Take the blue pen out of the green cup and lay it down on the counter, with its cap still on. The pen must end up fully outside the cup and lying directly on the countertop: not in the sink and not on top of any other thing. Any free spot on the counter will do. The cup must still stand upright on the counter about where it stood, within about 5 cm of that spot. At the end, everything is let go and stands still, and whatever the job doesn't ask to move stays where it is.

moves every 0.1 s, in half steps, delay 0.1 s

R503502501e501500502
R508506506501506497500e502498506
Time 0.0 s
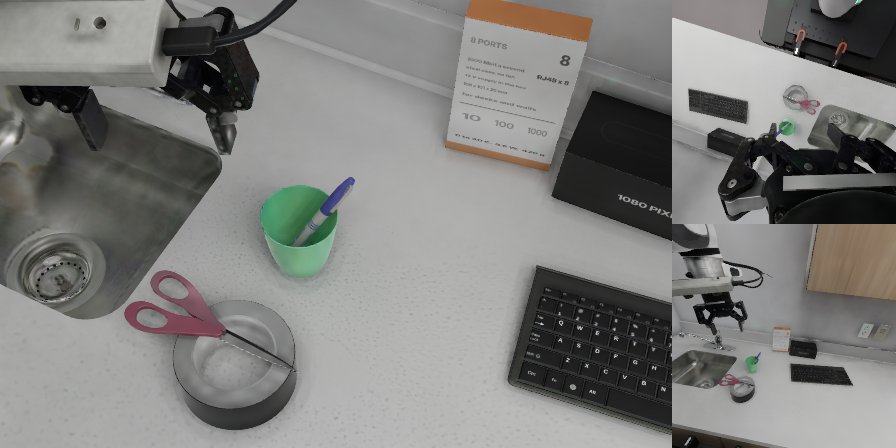C554 R473614349513599497402514516087e417540241

R517512513502514495500e503496514
R526518520503518490500e506494523
R532524525502522489500e506494530
R536528530504526486500e508494535
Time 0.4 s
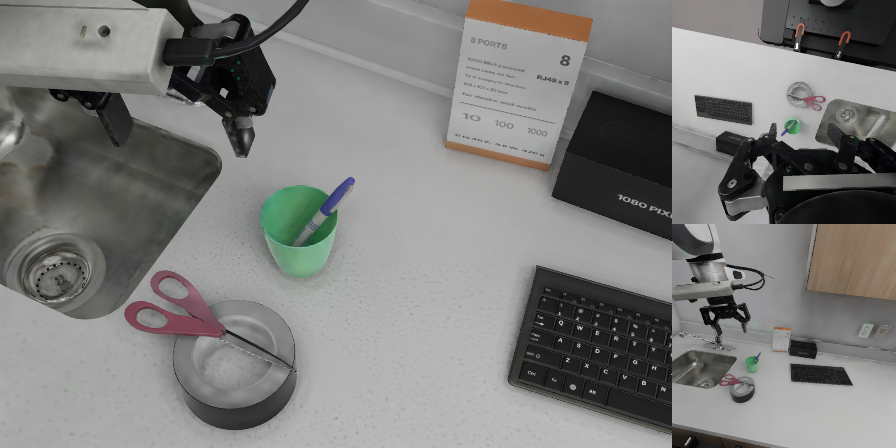C554 R477617352518598497406518529087e418539244

R539532533505530485500e511494538
R540534537509532484500e513494542
R541538539512532485500e515496543
R542542540512532485500e517496547
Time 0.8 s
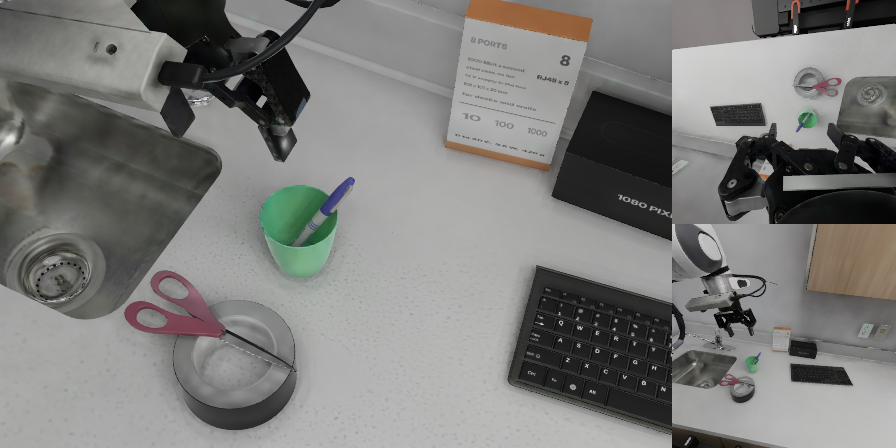C554 R485624359527596498418524551087e421538252

R540548543514534487500e520498550
R535550547516534486500e522500552
R531550546517532488500e524502549
R526552544518530490500e525502546
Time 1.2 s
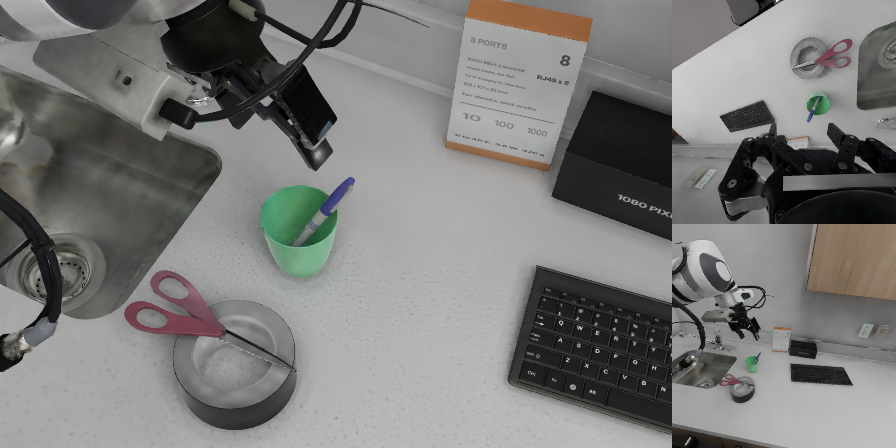C554 R493635368535594500435524572087e425538262

R523554543519528493500e525504546
R518554540520526495500e526506544
R513552538520524497500e525508540
R508548535518522498500e523508536
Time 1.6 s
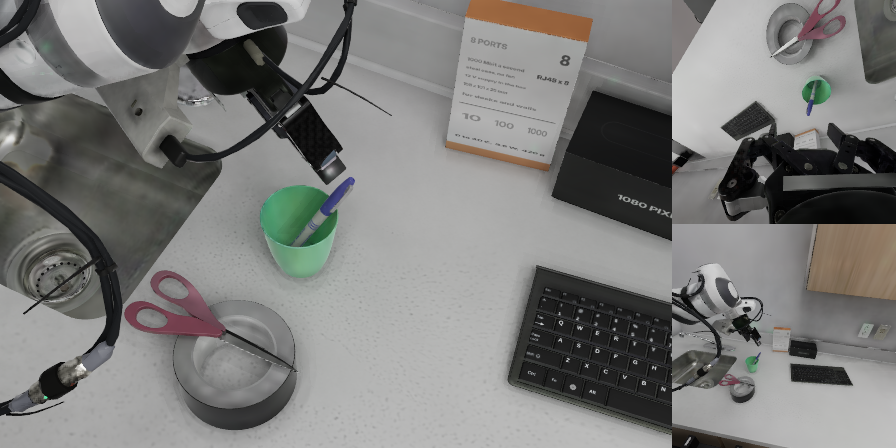C554 R496646376538592506452515587087e430539271

R502546531517520500500e522508533
R500542530515518501500e521508529
R498534526513516502500e519508525
R498528520511512500500e515506520
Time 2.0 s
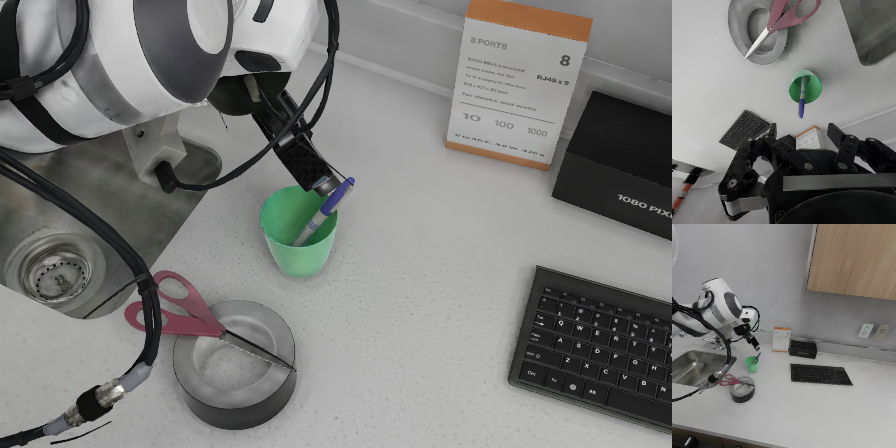C554 R496655381538592510465504594087e434540277

R498520513509508501500e511504513
R501512508506504500500e506502506
R499504504e503500501
hold
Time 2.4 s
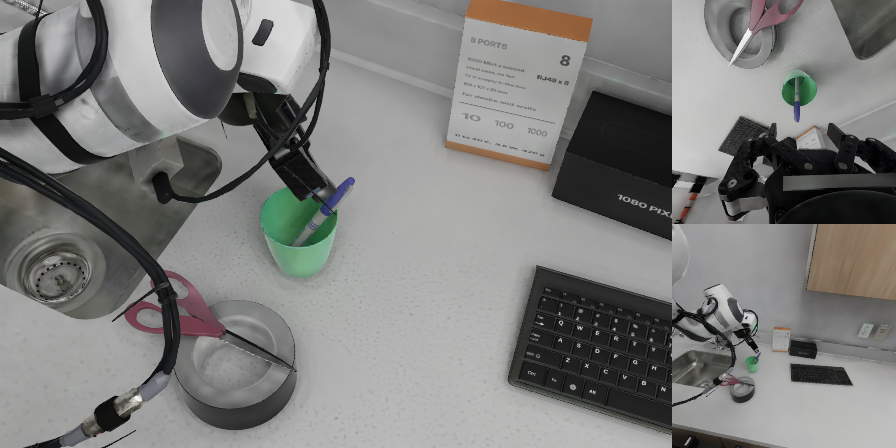C554 R496658383539591513468500595087e436541279

hold
hold
hold
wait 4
R507522502500500500460
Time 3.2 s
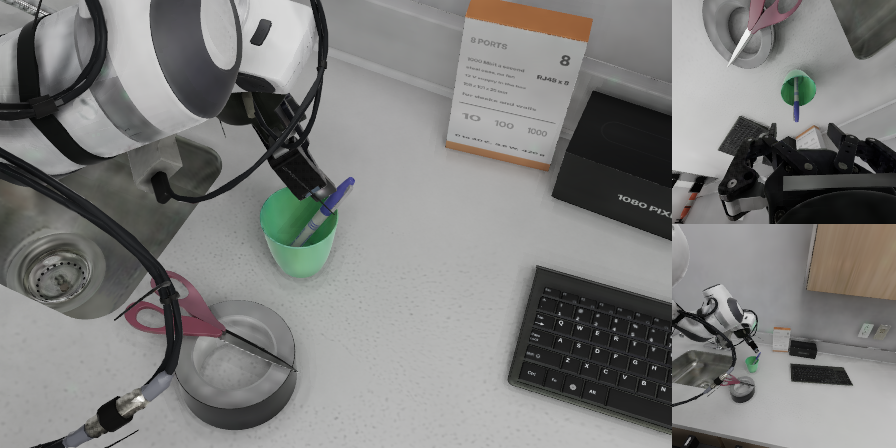C554 R496658383539591513468500595087e437541279

R517544505500502500460
R520556508500502500460
R520544510500502500463
R515526507500502500473
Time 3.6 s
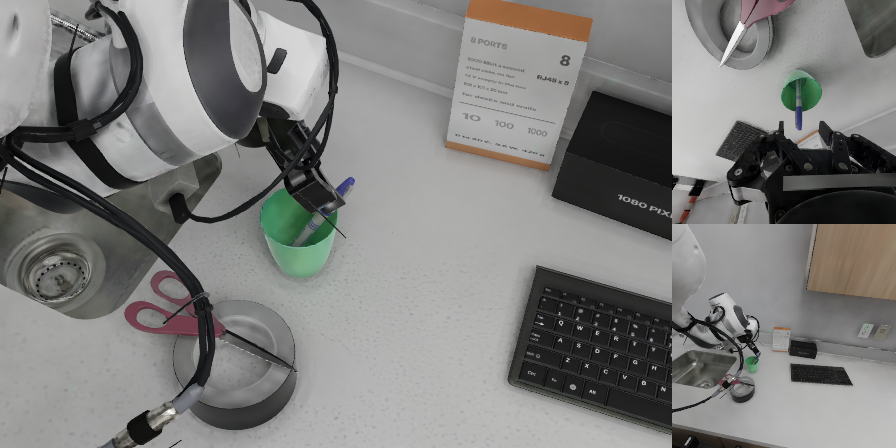C554 R499667384539591512470500595053e441543284

R508514504500500500483
R508516504500500500494
R508516504
R508518506
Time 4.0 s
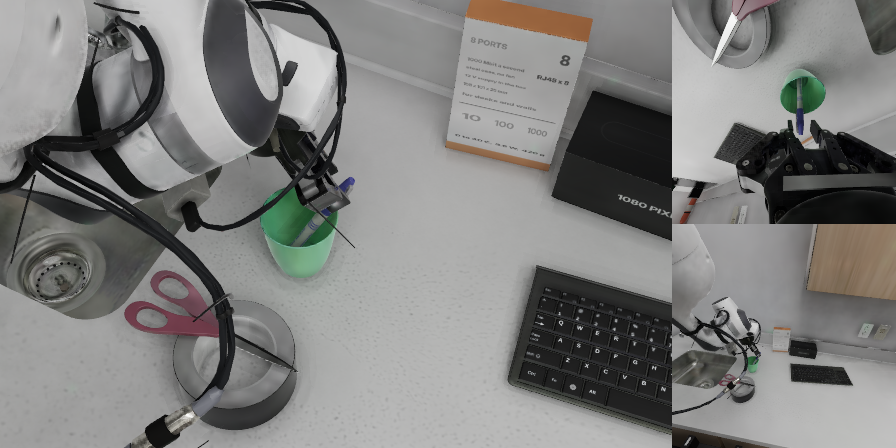C554 R501670384539592512470500595037e443545287

R508514504
R507512502
R507512502
R508514504
